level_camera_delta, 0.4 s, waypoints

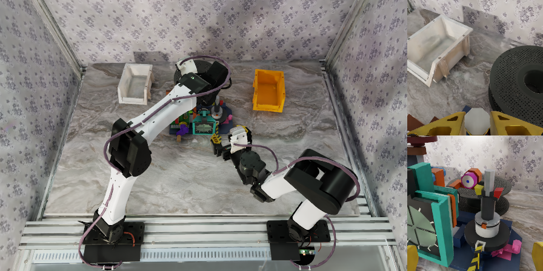R 68 804 467, -36 7 93, 93 -1 36, 79. L -85 722 623, -46 50 73, 85 2 52, 14. Camera 947, -1 87 49, 100 1 0

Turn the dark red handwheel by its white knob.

R500500500500500500501 L503500501500501499497
